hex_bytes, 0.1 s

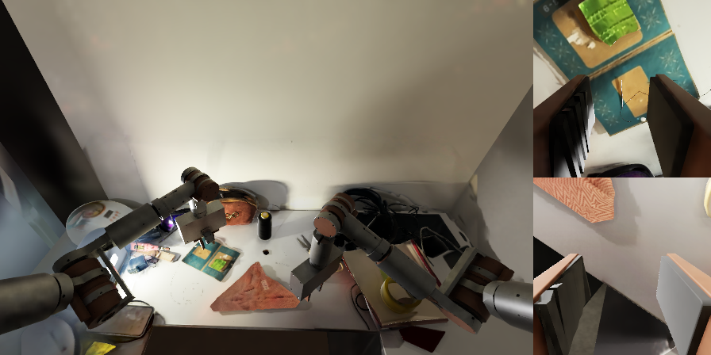R 133 707 358, 0 100 -1, 79 0 61, 39. L -198 717 533, 1 100 0, -83 1 -56, 28. Base. Camera 810, 0 63 78, 100 -1 0

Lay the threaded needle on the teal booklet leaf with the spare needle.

80080080080080080079D8338077C18008008009A8800800800
